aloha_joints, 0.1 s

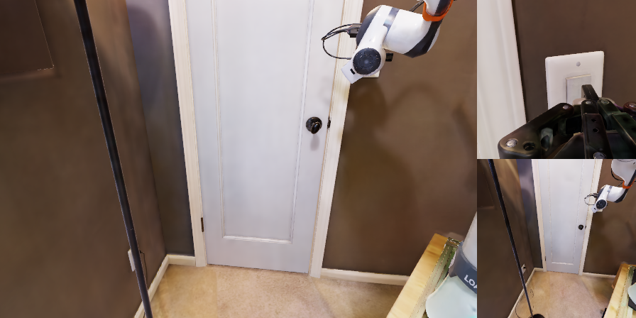R joints 6 20 -57 -112 -140 146 -14, 478 -599 1178, 32 -95 1, -95 -32 -3, 0. Camera 57 478 1224, 67 -62 -40, -68 -73 -1
[0.113, 0.348, -0.992, -1.963, -2.442, 2.541, -0.251, 0.00]

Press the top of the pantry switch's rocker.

[0.088, 0.372, -0.980, -1.944, -2.450, 2.557, -0.254, 0.00]
